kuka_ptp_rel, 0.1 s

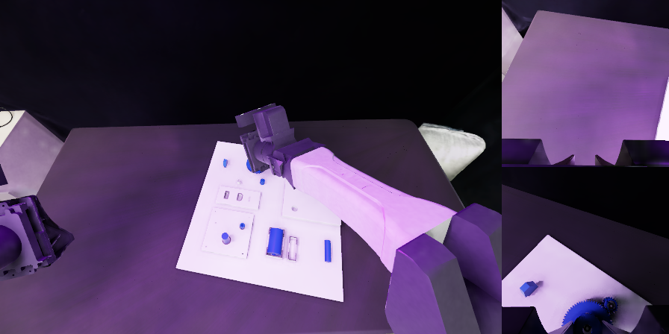R joints 20 130 100 -14 -1 0, 539 -50 44, 67 25 -70, 36 -93 0, 30. L joints 13 74 65 -40 3 3, 319 313 181, 65 9 -75, 14 -99 0, 24. Camera 210 -1 554, 52 -5 -85, -9 -100 0

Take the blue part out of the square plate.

R: PTP_REL {A1 -0.05, A2 0.05, A3 0.07, A4 -0.05, A5 -0.10, A6 0.02}
R: GRIP(0.4)
L: GRIP(24.5)
